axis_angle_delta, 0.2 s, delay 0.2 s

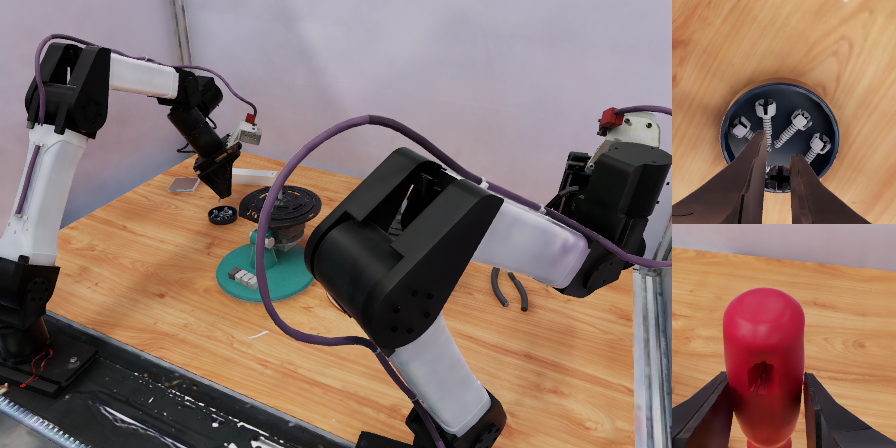R 331 -421 251, 100 8 -2, 8 -100 -3, 28. L 476 240 70, 21 -48 -85, -90 -43 1, 10. Camera -369 -308 585, 81 28 -52, 33 -94 1

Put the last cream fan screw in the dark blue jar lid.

right position: 0.0 0.0 0.0; gripper: 0.0
left position: -0.5 0.0 -1.5; rotation: 0.78 -0.54 0.33 0.2; gripper: 0.5
